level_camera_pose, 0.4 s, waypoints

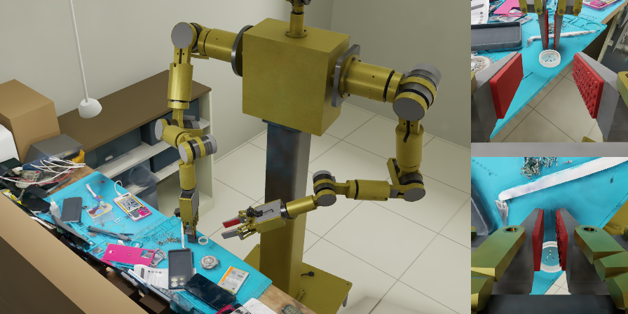R -146 1262 1365, 1 100 1, 17 -1 99, 11. L -29 1218 1353, -90 42 5, 6 1 100, 44. Base. Camera 1283, 0 56 83, 100 0 0
R463815591501600501517499599011 L493804588410542505506501600044 B500500500

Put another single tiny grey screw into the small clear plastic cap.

R463816592501600501517499598004 L493804588410542505506501600046
